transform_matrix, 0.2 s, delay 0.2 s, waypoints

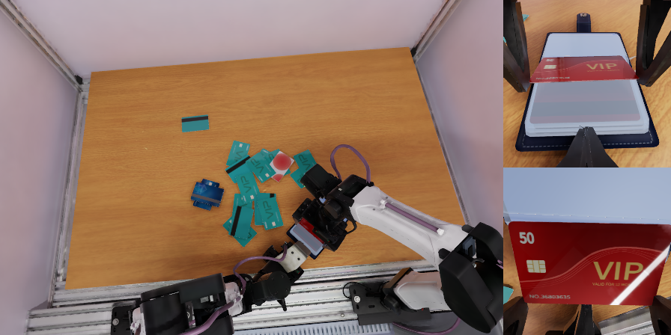R 172 -125 39, -20 23 -95, -72 -69 -2, 84. L 141 -88 16, 57 -70 -42, -77 -63 1, 0. Camera 68 32 864, 34 -1 -94, -9 -100 -2
right matrix: 0.665 -0.720 -0.199 0.172 -0.682 -0.693 0.232 -0.125 -0.305 -0.019 -0.952 0.039; gripper: 0.084
left matrix: 0.275 -0.774 0.570 0.141 -0.322 -0.633 -0.704 -0.088 0.906 0.010 -0.423 0.016; gripper: 0.000

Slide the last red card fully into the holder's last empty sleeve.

right matrix: 0.657 -0.733 -0.175 0.171 -0.702 -0.680 0.212 -0.126 -0.274 -0.016 -0.962 0.035; gripper: 0.081
left matrix: 0.289 -0.778 0.557 0.142 -0.358 -0.628 -0.691 -0.086 0.888 0.000 -0.460 0.004
